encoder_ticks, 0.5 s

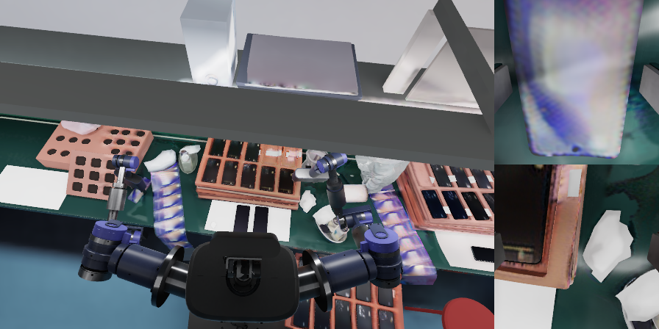R joints 136 -72 -96 -110 23 135 29, 470 -301 214, 31 0 -95, 0 -100 0, 88. L joints 63 71 -99 -82 -16 111 18, 489 601 17, 1 0 -100, -39 -92 0, 77. Camera -172 8 1371, 53 -1 -85, 2 -100 3
3592,1234,959,799,2308,3582,2373,88,2768,2851,926,1111,1863,3314,2252,77

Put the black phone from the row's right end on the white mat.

3592,1234,959,799,2308,3582,2373,87,2773,2849,922,1095,1861,3325,2254,66
